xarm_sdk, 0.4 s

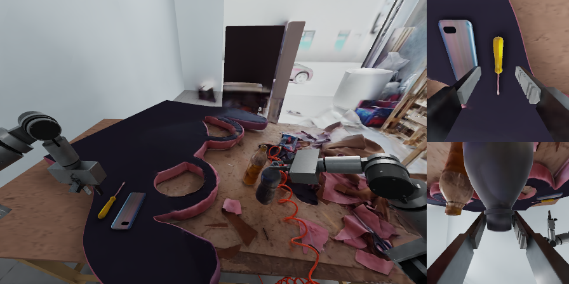R 500 -250 296, 51 70 -50, -81 58 -1, 31. L 432 473 219, 0 0 -100, 6 100 0, 44. Base. Camera 74 0 716, 82 0 -58, -1 -100 0
right.set_servo_cartesian([499.8, -250.2, 295.9, -179.4, 59.9, -125.2])
right.set_gripper_position(339)
left.set_servo_cartesian([432.3, 473.3, 219.0, -179.9, 0.3, 176.8])
left.set_gripper_position(481)
base.move(0.0, 0.0, 0.0)

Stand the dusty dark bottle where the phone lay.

right.set_servo_cartesian([502.0, -225.8, 251.2, -181.2, 59.6, -127.2])
right.set_gripper_position(0)
left.set_servo_cartesian([432.4, 473.2, 219.0, -179.9, 0.3, 176.8])
left.set_gripper_position(480)
